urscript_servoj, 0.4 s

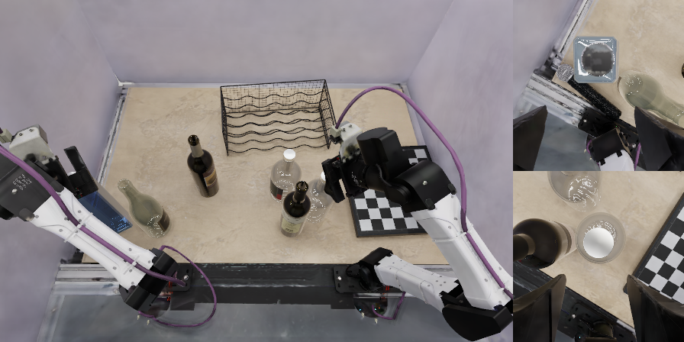R joints 32 55 72 -66 -1 1, 185 -183 266, 53 37 -76, 53 -85 -4, 63. L joints 57 60 94 -88 17 21, 124 429 328, 53 31 -79, 50 -86 -1, 87. Camera -161 16 949, 48 0 -88, 0 -100 0
servoj([0.5560, 0.9654, 1.2649, -1.1493, -0.0100, 0.0194]) # right
rq_move(71) # right
servoj([1.0009, 1.0462, 1.6357, -1.5410, 0.2986, 0.3735]) # left
rq_move(1) # left

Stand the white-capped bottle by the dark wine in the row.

servoj([0.5861, 0.9717, 1.2474, -1.1742, 0.0247, 0.0057]) # right
rq_move(73) # right
servoj([1.0018, 1.0455, 1.6406, -1.5482, 0.3090, 0.3785]) # left
rq_move(0) # left
